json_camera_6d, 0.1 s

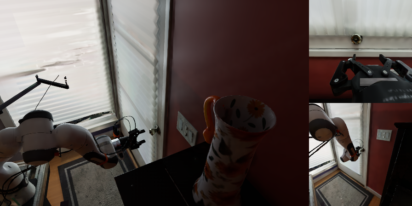R -60 209 1347, 89 -26 37, 1 -80 -59, 88. Camera 1178, 1 -80 -60
{"arm": {"position": [-0.060, 0.209, 1.347], "rotation": [-0.451, -0.534, 0.715, 0.012, -0.804, -0.594], "gripper": 0.088}}

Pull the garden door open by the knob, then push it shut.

{"arm": {"position": [-0.065, 0.211, 1.354], "rotation": [-0.445, -0.540, 0.714, -0.005, -0.796, -0.605], "gripper": 0.088}}
